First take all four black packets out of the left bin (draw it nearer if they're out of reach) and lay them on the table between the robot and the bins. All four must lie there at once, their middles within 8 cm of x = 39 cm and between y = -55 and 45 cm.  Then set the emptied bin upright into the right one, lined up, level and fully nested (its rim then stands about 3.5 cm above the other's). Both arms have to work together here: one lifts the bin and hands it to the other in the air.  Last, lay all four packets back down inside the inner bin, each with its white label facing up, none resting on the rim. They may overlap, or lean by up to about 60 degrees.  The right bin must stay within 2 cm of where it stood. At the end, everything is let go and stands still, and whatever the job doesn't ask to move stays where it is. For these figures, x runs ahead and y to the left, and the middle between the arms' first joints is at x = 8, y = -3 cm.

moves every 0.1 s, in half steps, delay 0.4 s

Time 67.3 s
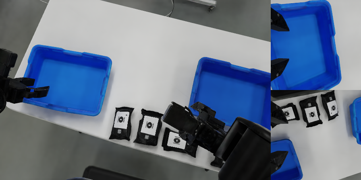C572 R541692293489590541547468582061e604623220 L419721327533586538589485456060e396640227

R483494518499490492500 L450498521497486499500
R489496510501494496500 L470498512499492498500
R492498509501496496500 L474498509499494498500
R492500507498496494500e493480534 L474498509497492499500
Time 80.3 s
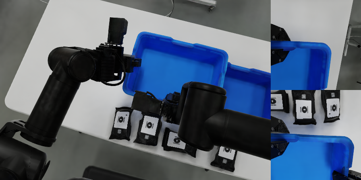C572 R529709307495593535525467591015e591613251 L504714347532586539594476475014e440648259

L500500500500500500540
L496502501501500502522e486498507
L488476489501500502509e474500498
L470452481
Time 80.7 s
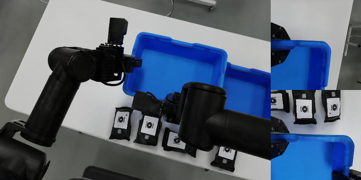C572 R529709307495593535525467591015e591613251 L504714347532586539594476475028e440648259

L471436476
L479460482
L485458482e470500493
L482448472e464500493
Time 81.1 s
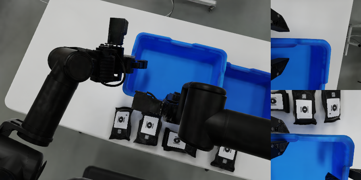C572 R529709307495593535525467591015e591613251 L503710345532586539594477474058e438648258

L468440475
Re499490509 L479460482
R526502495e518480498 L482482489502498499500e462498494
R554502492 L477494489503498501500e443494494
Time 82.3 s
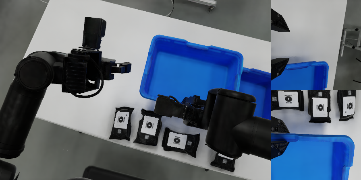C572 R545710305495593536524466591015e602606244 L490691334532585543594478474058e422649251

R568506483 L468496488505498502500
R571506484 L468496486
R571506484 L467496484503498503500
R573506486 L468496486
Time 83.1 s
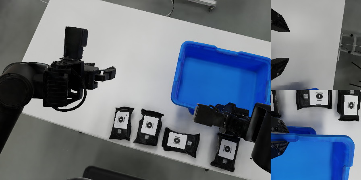C572 R571711299495593536524466591015e614598229 L478689330528583549595483474058e410646243

R522504490 L491500492
R521504493 L490498495
R523504492 L490498495
R521502495 L490498497
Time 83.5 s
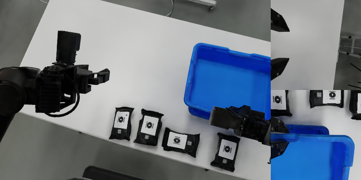C572 R581712298496593536524466591015e617596223 L474688328527582551595485474058e406645240

R517502494 L492498496502500499500
R518502496 L492498496
R517502494 L492500494
R515502495 L492498496
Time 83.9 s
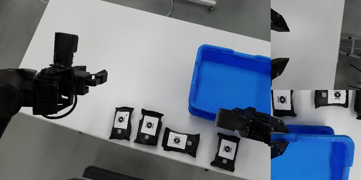C572 R584712297496593536524466591015e618596221 L473688327526582551595485474058e405645239

R509502497 L497498499
R504500499
hold
hold
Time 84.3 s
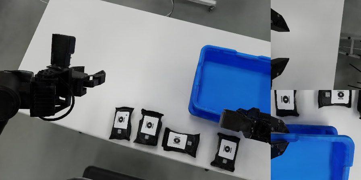C572 R587713296496593536524466591015e618595220 L471688327527581552595485474058e404644237

hold
hold
hold
hold
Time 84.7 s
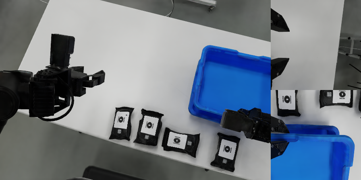C572 R588713296496593536524466591015e618595219 L471688327527581552595485474058e404644237

hold
hold
R499520496503506501490
R497538492503510501490
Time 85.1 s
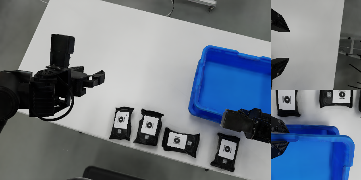C572 R588713296496593536525466591015e618595220 L471688327527581552595485474058e403644237

R494552487
R494548494
R497540499
R497524499
R497520497
R496520499
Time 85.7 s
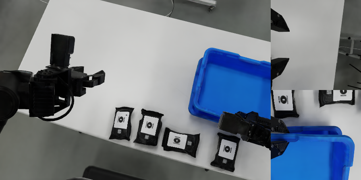C572 R588719295497593538529465589015e617598221 L471688327527581552595485474058e403644237

R497520499
R497518499
R497518497
R497518497
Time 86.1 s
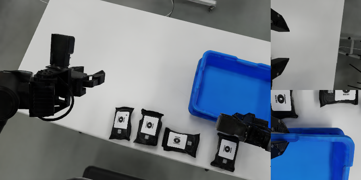C572 R588724295497593538529465589015e615601223 L471688327527581552595485474058e403644237

R499518496
R499514496
R499508496500500500526
R498508494498500501526
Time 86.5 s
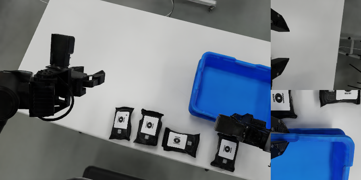C572 R588727296497593538529465589015e614603224 L471688327527581552595485474058e403644237

R497506492498500501522
R497506492498500501509
R496506493
R496504495
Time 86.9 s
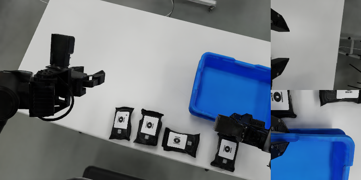C572 R588729296497592538529464589024e614604225 L471688327527581552595485474058e403644237

R499502496
hold
hold
R502460482
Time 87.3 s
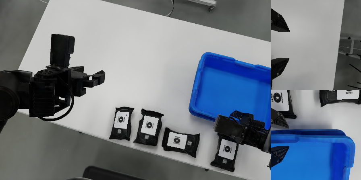C572 R588729296497592538529465589039e614603224 L471688327527581552595485474058e403644237

R504420467
R485414469499500498500
R465432472499500496500
R441462476497498497540
R437482483494500496540
R430492488495498498540
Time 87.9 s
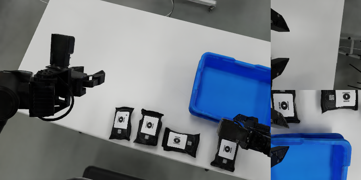C572 R588721290498593536529466589040e617599220 L471688327527581552595485474058e403644237

R428496487497498497522
R432504481494500496511
R427506483494498496500
R430508486495498498500e468550530
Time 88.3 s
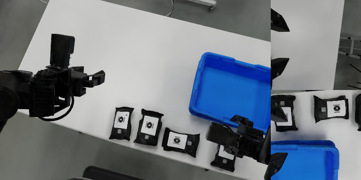C572 R578714285501594533529468590073e617598220 L471688327527581552595485474058e403644237

R429512484495498498500e464554525
R432518479493500498500
R430520480493500498500
R459512491
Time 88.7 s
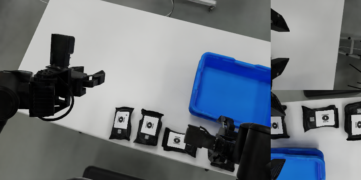C572 R566715281505596529527471592089e612604228 L471688327527581552595485474058e403644237

R463512491497500499500
R468512492
R456514490497500499500
R477508493e479510520
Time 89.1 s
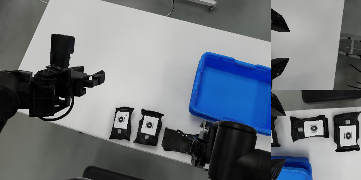C572 R554718278508597525527474593089e605614233 L471688327527581552595485474058e403644237

R480508496497500499500e482502523
R489504506
R484504501
R484506497499502498500
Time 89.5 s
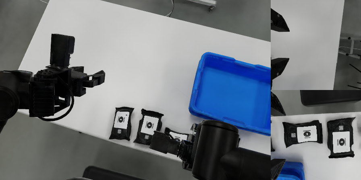C572 R547720275509597523527476593089e599620235 L471688327527581552595485474058e403644237

R484506497
R482506498e486498522
R487506498497500499500e488492525
R497502510
